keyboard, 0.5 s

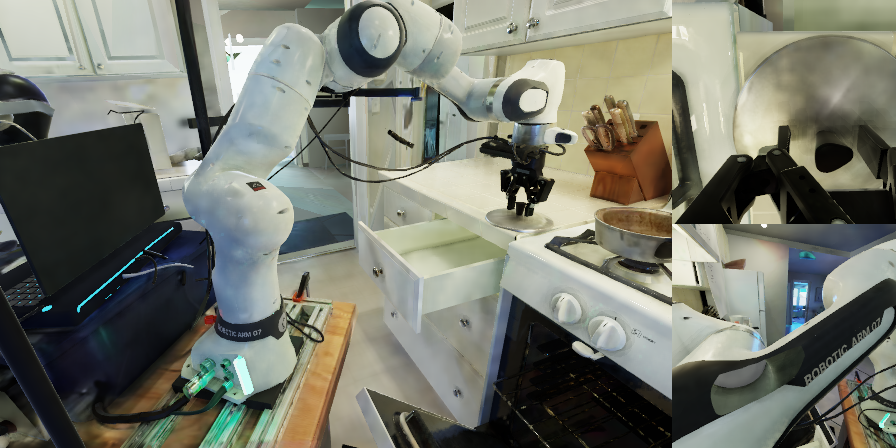R 458 314 802, -2 100 -2, -32 1 95, 50. Camera 350, -2 38 93, 100 6 0

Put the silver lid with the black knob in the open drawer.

> x43
